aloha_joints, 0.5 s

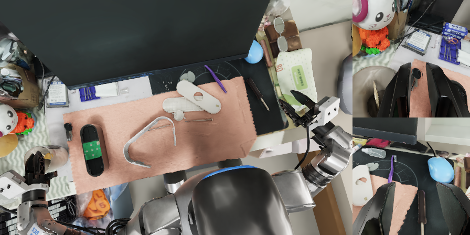R joints 11 -20 -62 -37 24 50 71, 195 -268 172, 86 40 -31, 39 -92 -9, 41. L joints 31 62 69 7 -60 46 -32, 189 456 182, 89 14 -44, 23 -96 17, 15. Camera 162 64 743, 8 -2 -100, -22 -98 0
[0.547, 1.075, 1.212, 0.129, -1.045, 0.808, -0.556, 0.18, 0.189, -0.342, -1.077, -0.646, 0.420, 0.870, 1.232, 0.50]

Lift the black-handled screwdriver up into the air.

[0.547, 1.075, 1.212, 0.129, -1.045, 0.808, -0.555, 0.19, 0.091, -0.554, -0.569, -0.499, 0.343, 1.003, 0.814, 0.49]
